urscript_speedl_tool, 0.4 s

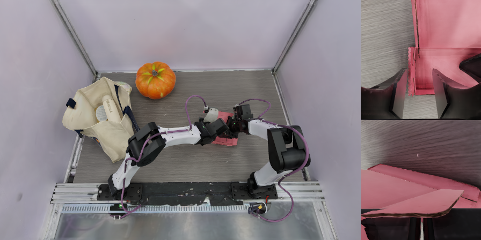R 197 945 455, -41 84 36, 84 50 -21, 0. L 117 921 458, 11 72 68, 98 1 -18, 40. Camera 962, -2 87 50, 100 2 0

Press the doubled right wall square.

speedl(in_tool([0.000, -0.001, 0.000, 0.00, 0.00, 0.00]), a=5) # right
rq_move(255) # right
speedl(in_tool([0.001, 0.006, 0.001, 0.00, 0.00, 0.00]), a=5) # left
rq_move(139) # left
